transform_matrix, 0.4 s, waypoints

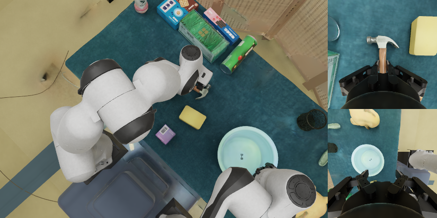R 331 -256 317, -2 1 -100, -100 0 2, 85. L 512 157 30, 1 -11 -99, -97 -24 1, 20. Camera 174 -7 1238, 14 14 -98, 71 -71 0
right matrix: -0.002 -1.000 -0.019 0.331 -1.000 0.002 0.007 -0.256 -0.007 0.019 -1.000 0.317; gripper: 0.085
left matrix: 0.240 -0.971 0.012 0.512 -0.965 -0.239 -0.109 0.157 0.109 0.015 -0.994 0.030; gripper: 0.020

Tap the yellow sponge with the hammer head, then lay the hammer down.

left matrix: 0.230 -0.973 0.029 0.516 -0.966 -0.232 -0.116 0.157 0.120 -0.001 -0.993 0.024; gripper: 0.000
